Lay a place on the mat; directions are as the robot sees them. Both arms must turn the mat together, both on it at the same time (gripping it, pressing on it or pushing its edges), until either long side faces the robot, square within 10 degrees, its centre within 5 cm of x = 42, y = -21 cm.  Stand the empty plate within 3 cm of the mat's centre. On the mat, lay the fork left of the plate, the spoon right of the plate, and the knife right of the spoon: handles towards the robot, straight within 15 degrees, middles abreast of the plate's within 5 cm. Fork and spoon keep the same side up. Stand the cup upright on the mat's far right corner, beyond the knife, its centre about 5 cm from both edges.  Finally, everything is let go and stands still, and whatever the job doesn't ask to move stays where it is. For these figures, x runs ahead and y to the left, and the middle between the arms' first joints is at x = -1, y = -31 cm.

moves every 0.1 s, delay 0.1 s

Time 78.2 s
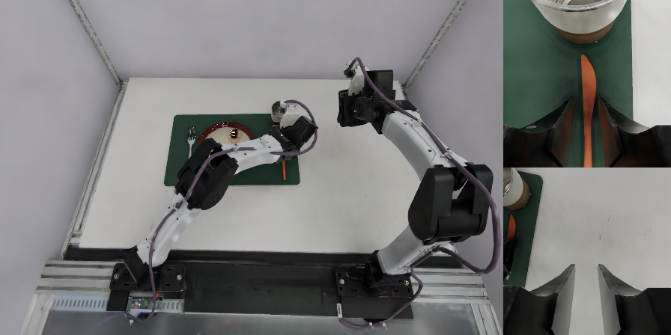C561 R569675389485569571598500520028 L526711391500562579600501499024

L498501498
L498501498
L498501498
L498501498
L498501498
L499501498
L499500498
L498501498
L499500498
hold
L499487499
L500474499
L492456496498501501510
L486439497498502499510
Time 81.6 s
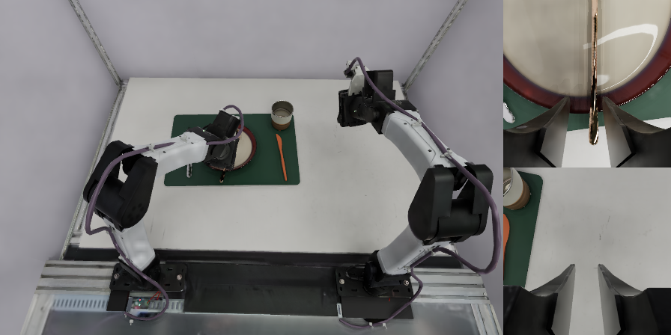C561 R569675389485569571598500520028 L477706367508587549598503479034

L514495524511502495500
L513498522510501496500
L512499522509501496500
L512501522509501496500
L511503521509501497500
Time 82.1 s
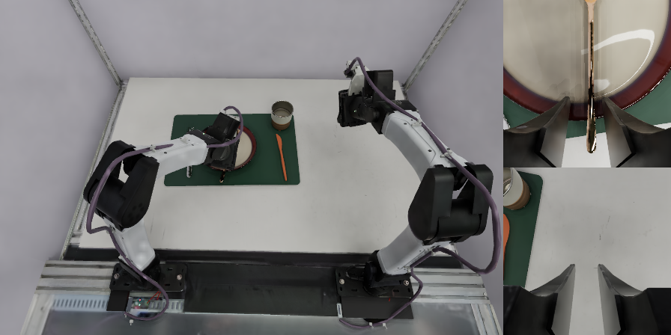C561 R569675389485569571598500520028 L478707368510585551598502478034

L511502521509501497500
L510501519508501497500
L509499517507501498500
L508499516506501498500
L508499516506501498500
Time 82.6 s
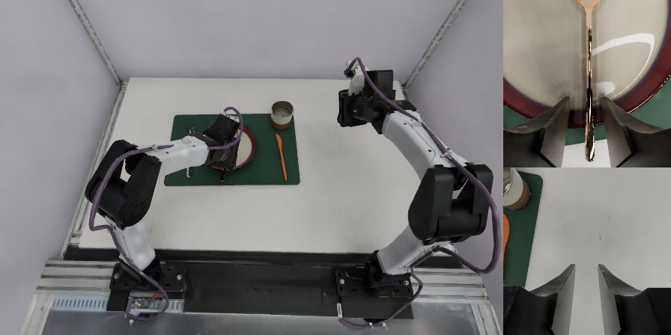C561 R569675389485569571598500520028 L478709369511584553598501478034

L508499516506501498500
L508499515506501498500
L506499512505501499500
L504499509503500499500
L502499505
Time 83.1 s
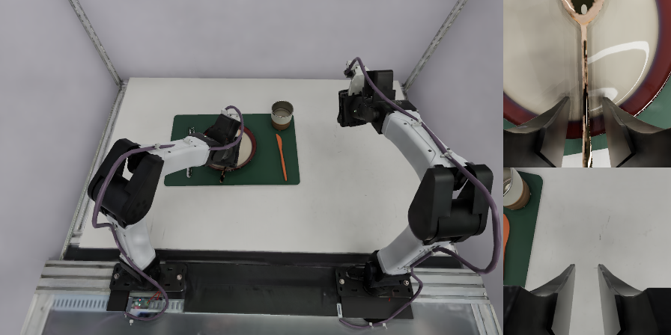C561 R569675389485569571598500520028 L480709372513582556597500477034

L501499503
hold
hold
hold
hold
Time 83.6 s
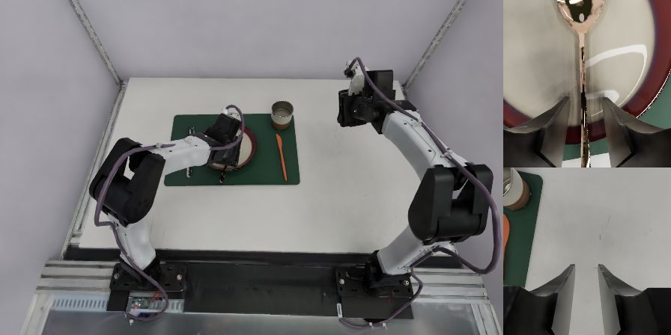C561 R569675389485569571598500520028 L481709373514581557597500477034

L498499499
L498499499
L498499499
L499499499
L499499499
L499499499500500501467
L499499499500500501467
L499499500500500501479
hold
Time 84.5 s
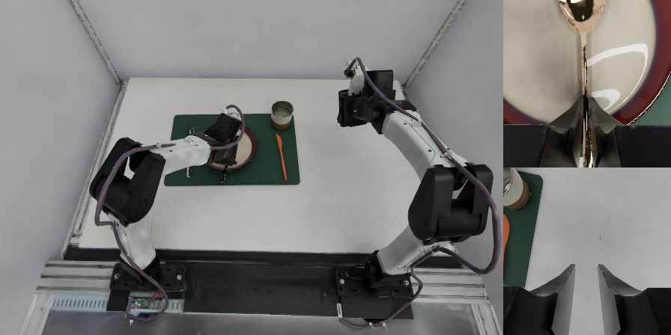C561 R569675389485569571598500520028 L480709373513581557597500477005

hold
hold
L500489500
L501480500
L501469500
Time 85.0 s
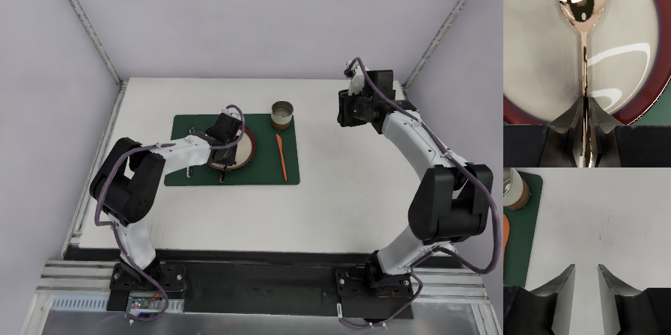C561 R569675389485569571598500520028 L480709373512582556597501478005

L502459502
L504460504504501497496
L505465506506501496496
L505473506506501495496
L506479506506501496496
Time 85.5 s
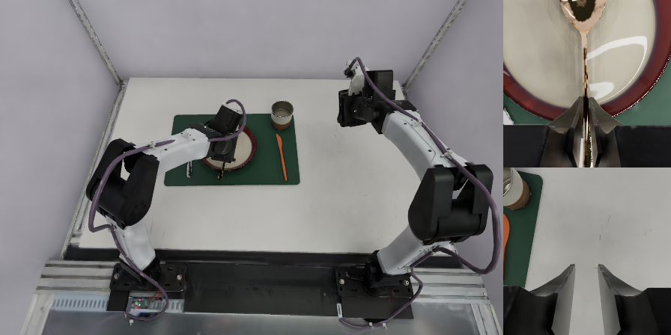C561 R569675389485569571598500520028 L479704371509585553597503478005

L506480507506501496496
L507479508507501495496
L507480508506500495496
L507483508506500496496
L506490507504500497496
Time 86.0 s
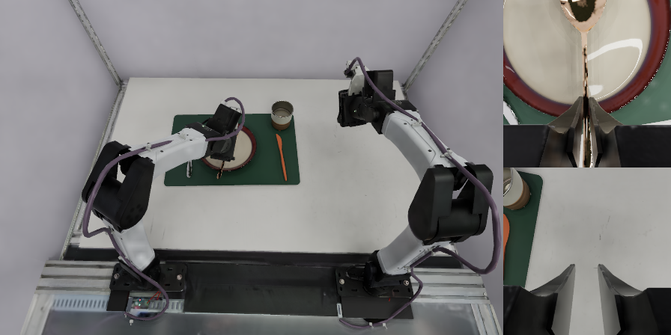C561 R569675389485569571598500520028 L479701371510584554597503478005

L505497505
L503501502
L502501501
L502502500
L501502499
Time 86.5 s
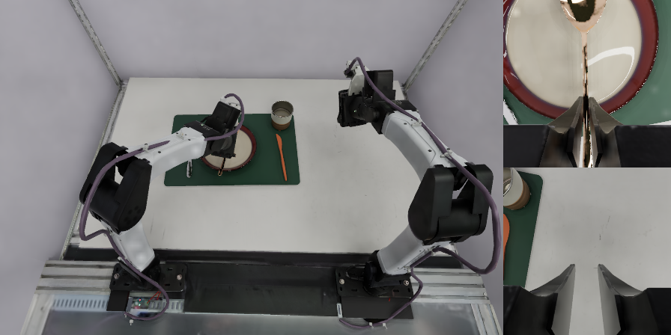C561 R569675389485569571598500520028 L480698373512581557597501478005

L501503499
L500502499
L500502499
L500502499
L500502499
L500502499
L500502499
L515502501499496500496
L529502503499492500496
L531503503499490500496
L534508499498488502496
L530511497496485503496
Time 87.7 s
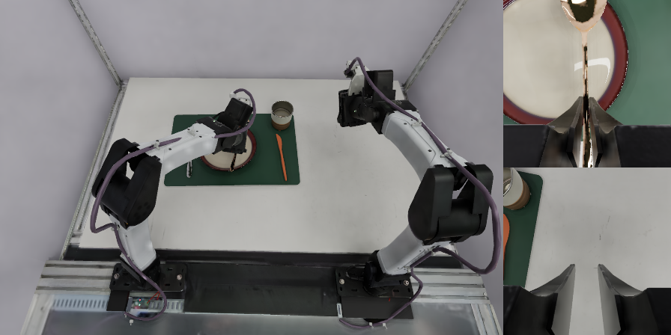C561 R569675389485569571598500520028 L488696376513579560598499480005

L526510499497484504496
L529509499497484504496
L528510497497483505496
L517510497497486505496
L514518496497489505496
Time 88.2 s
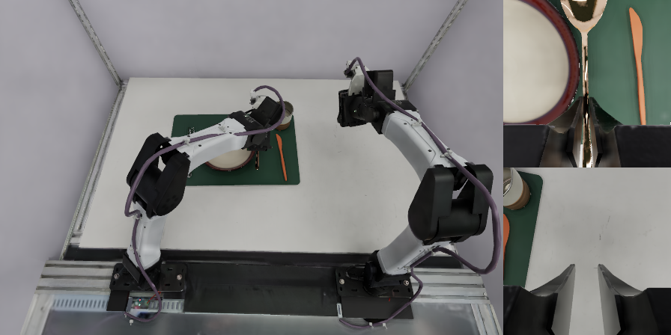C561 R569675389485569571598500520028 L507696379506579561600497494005

L508526494496492506496
L511527497497494506496
L508523497498496506496
L501523494498497506496
L495521495498497505496
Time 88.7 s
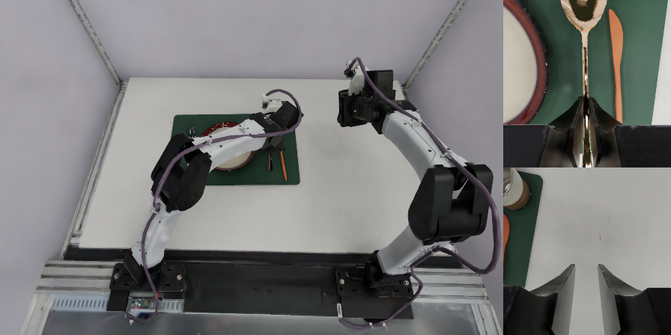C561 R569675389485569571598500520028 L515702379502580559600497500005

L492521498499497505496
L491523498499497505496
L491524498499497505496
L491523497499497505496
L489525496499498505496
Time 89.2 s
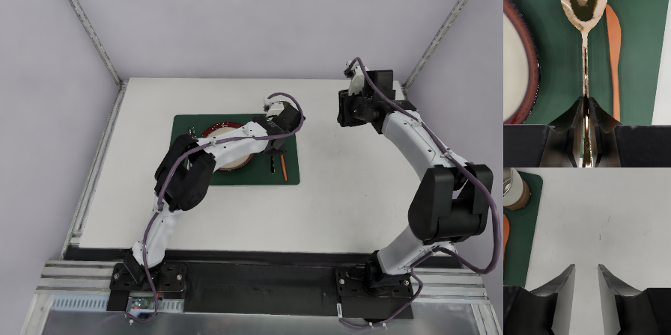C561 R569675389485569571598500520028 L516704379502581559600497500005

L489527495499498506496
L488528495499498506496
L489523496499498506507
L489520496499498505500
L489517496498498505500
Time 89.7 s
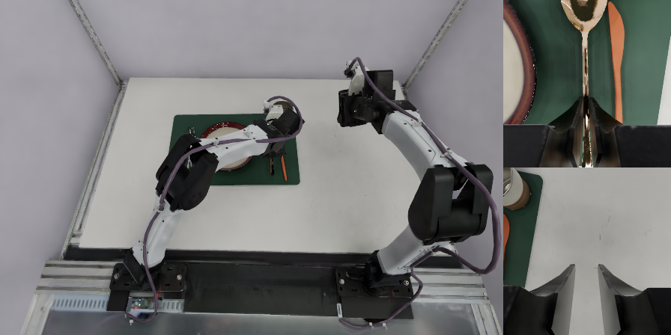C561 R569675389485569571598500520028 L516708379502580560600497501005

L489517495498498506500
L489517495498498506500
L489517495498498506514
L489515495498498505513
L491511495498499504511
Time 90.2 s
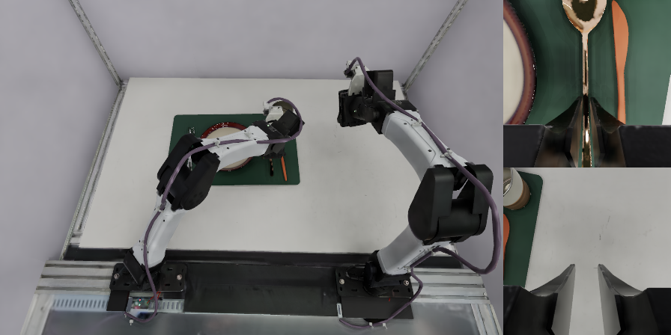C561 R569675389485569571598500520028 L515709379501580560600498501007

L494506496
L497502498
L498501498
L499501498
L499501498
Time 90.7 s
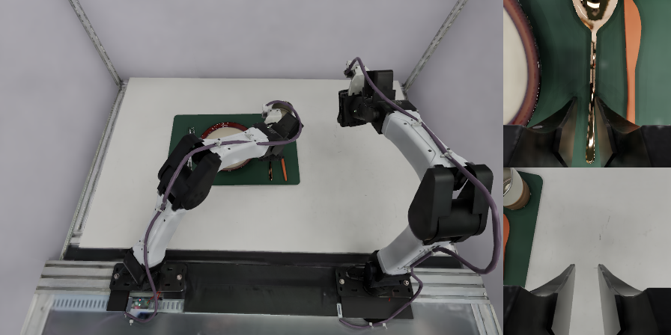C561 R569675389485569571598500520028 L513711378498581559600501502018

L499501499
hold
hold
hold
hold
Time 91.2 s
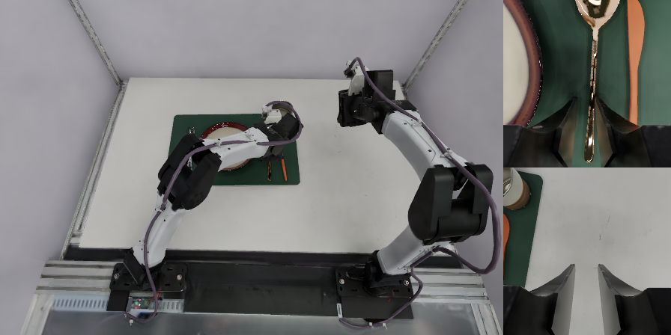C561 R569675389485569571598500520028 L513712378497581558600502502018

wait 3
L501489500
L501480500
L501463501
L502446502
L496432502506502497500
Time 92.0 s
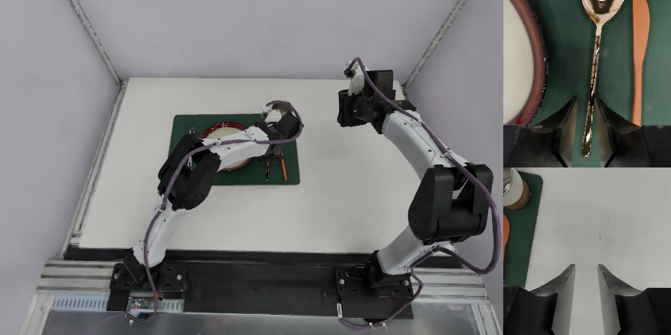C561 R569675389485569571598500520028 L512710377495582557600504502018

L488426498510504497500
L475431493512506497500
L468436493514508498500
L464445496516509497500
L463451500518509497500
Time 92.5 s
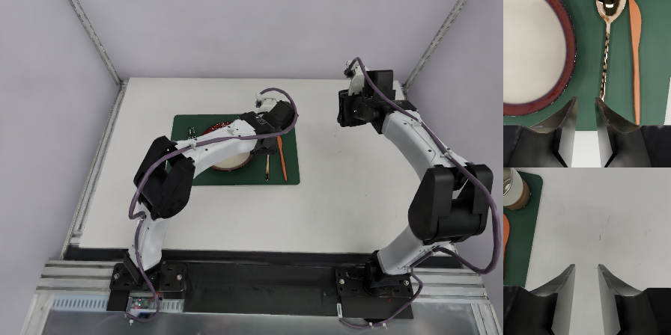C561 R569675389485569571598500520028 L506692373499579562600503497018

L460453503519509496500
L460449505520509496500
L467449506520509495540
L474452506519509495540
L487464507514507495531
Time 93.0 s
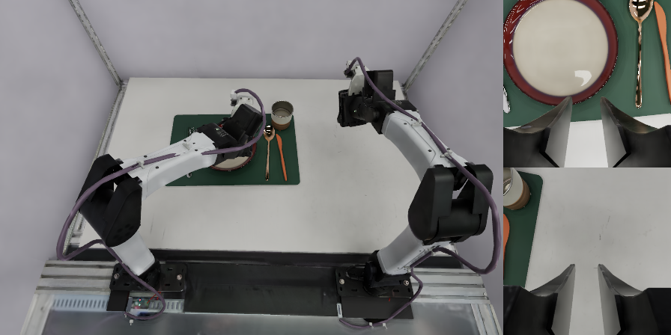C561 R569675389485569571598500520028 L490683369504570571599504490029

L497476508510506496500
L504483508506505496500
L504488506505504497500
L503488505504504497500
L503489505504503496500
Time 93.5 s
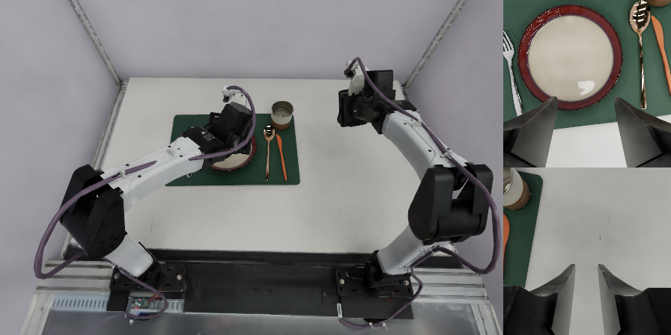C561 R569675389485569571598500520028 L486676370508563577599504486060

L503489504503502496500
L502490502503501497500
L502491501502501498500
L501494500
hold
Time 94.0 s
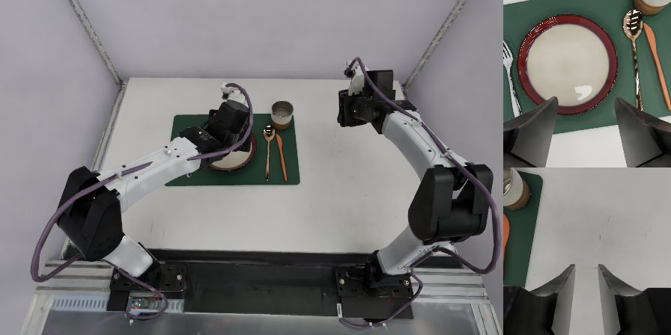C561 R569675389485569571598500520028 L487674371512561579599501484060

hold
hold
hold
hold
hold
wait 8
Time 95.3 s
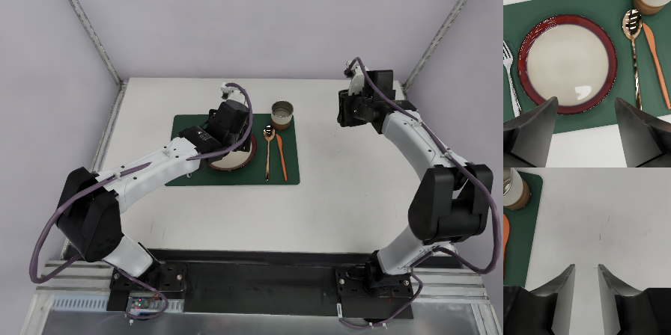C561 R569675389485569571598500520028 L487674371512561578599501484060

done
